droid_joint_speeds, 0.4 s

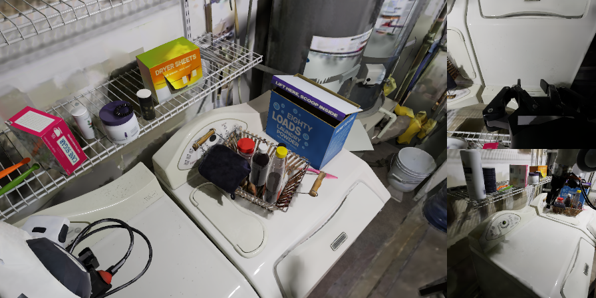R joints 0 -18 13 -132 -5 122 15, 482 90 265, 13 -10 -99, 0 99 -10, 56. Camera 138 -9 908, 48 -45 -75, -68 -73 0

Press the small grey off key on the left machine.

[-0.07, 0.26, 0.01, 0.07, -0.15, 0.33, 0.23, 0.50]
